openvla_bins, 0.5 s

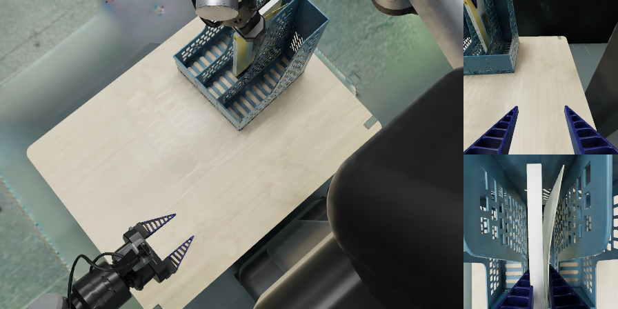R 37 -281 829, 25 -7 97, 69 72 -12, 18. L -107 156 770, 70 -53 47, 65 75 -14, 59. Camera 978, 0 -17 -99

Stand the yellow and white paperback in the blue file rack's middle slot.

128 129 135 128 128 128 0 128 128 128 128 128 128 148
